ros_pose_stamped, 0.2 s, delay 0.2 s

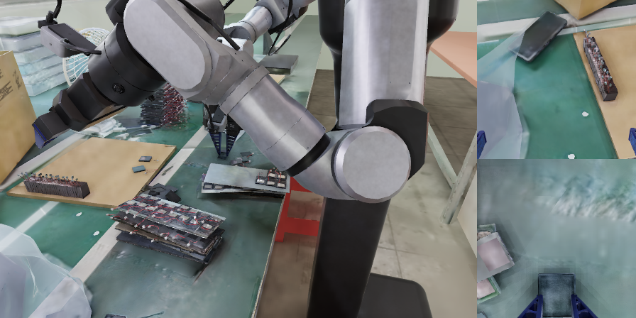R 308 -86 14, 1 14 -99, 100 4 2, 22. L 439 316 245, 81 -11 -57, -14 -99 -1, 103. Camera 50 712 461, 23 -84 -49, -97 -26 0
right_pose: {position: {x: 0.3085, y: -0.0861, z: 0.0143}, orientation: {x: -0.691, y: -0.719, z: -0.055, w: 0.043}}
right_gripper: {position: 0.0218}
left_pose: {position: {x: 0.4387, y: 0.3160, z: 0.2455}, orientation: {x: 0.885, y: -0.064, z: 0.461, w: 0.029}}
left_gripper: {position: 0.1034}

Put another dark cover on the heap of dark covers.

right_pose: {position: {x: 0.3078, y: -0.1038, z: 0.0834}, orientation: {x: -0.687, y: -0.714, z: -0.101, w: 0.091}}
right_gripper: {position: 0.0106}
left_pose: {position: {x: 0.4386, y: 0.3157, z: 0.2455}, orientation: {x: 0.885, y: -0.063, z: 0.461, w: 0.030}}
